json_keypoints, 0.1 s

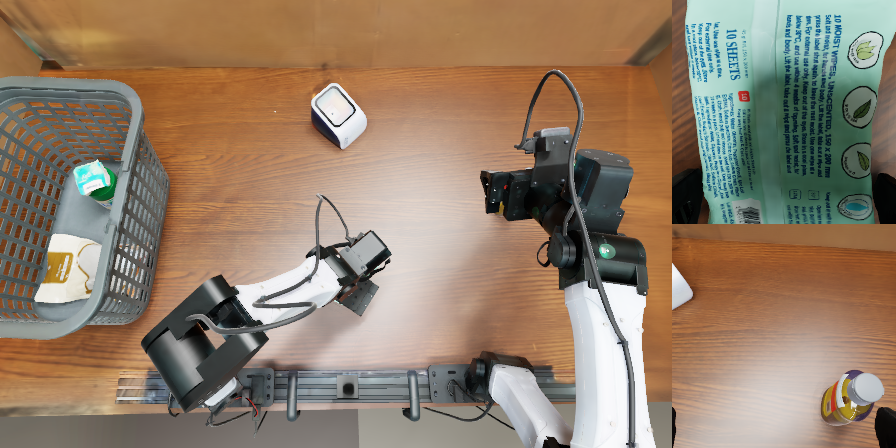R 328 -268 270, 75 7 -65, 8 -100 -1, 95. L 198 7 15, 13 -9 -99, -57 -82 0, 80. Camera 29 34 896, 33 -1 -95, -2 -100 0
{"right": {"points": [237.2, -276.0, 348.3, 322.8, -210.5, 270.2, 332.3, -325.5, 269.4]}, "left": {"points": [181.9, 18.1, 133.7, 169.4, -34.1, 15.4, 225.8, 47.9, 15.1]}}

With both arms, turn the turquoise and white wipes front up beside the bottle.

{"right": {"points": [237.1, -275.8, 348.2, 322.8, -210.0, 270.1, 332.2, -326.0, 269.4]}, "left": {"points": [182.3, 17.7, 135.0, 169.3, -34.6, 17.0, 225.5, 46.8, 16.1]}}
